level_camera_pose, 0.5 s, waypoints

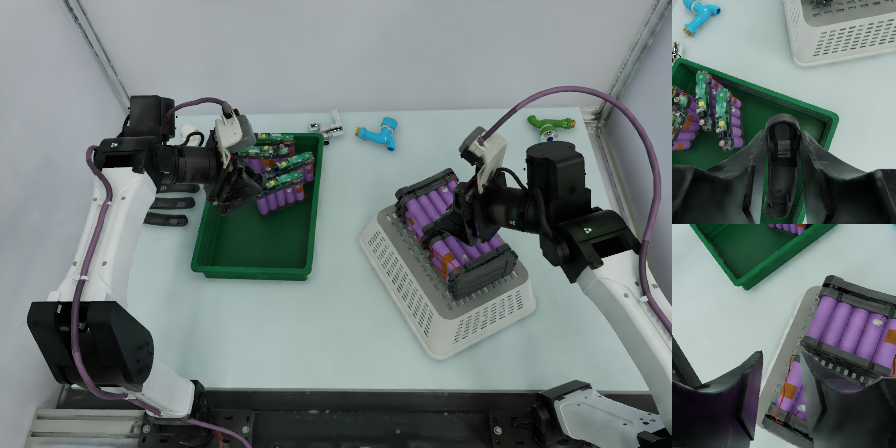R 137 681 448, -73 44 53, 63 13 76, 31. L -177 684 531, 80 50 32, 32 10 -94, 25. Camera 963, -5 84 54, 100 6 0
R534670362427544553563513576031 L456671383580550532532510406025

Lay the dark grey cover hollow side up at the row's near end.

R553666355467563570590500543030 L418690394544577545528535411000
